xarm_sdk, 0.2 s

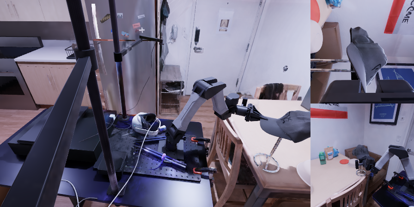R 478 108 299, 93 -37 7, -4 10 99, 3. Camera -4 -630 831, -11 83 -54, 99 13 0
arm.set_servo_cartesian([478.0, 108.1, 298.6, 85.8, 4.7, 67.8])
arm.set_gripper_position(31)

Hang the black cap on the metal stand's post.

arm.set_servo_cartesian([470.9, 106.8, 282.0, 83.8, 2.8, 67.2])
arm.set_gripper_position(0)
